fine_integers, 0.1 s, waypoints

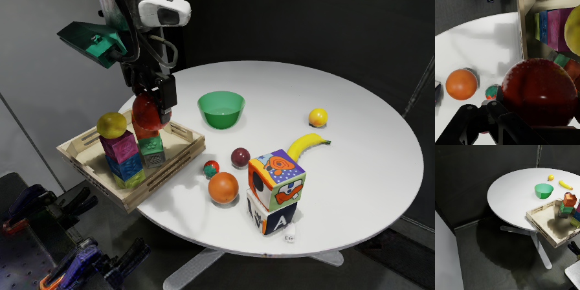R 434 -72 216, 0 3 -100, 9 100 3, 71. Camera 190 -448 487, 58 50 -65, 63 -77 -3
43369,-7227,21626,-1462,-31322,-461,7108

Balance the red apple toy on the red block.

44490,-2987,22299,-2321,-31298,-107,3054
